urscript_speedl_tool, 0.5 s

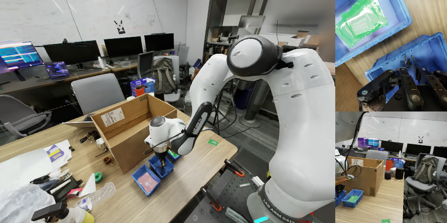R -66 697 418, 0 100 1, 20 1 -98, 13. Camera 738, -3 59 81, 100 5 0

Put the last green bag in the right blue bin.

speedl(in_tool([0.105, -0.028, -0.108, 0.24, 0.28, -0.11]), a=5)
rq_move(22)
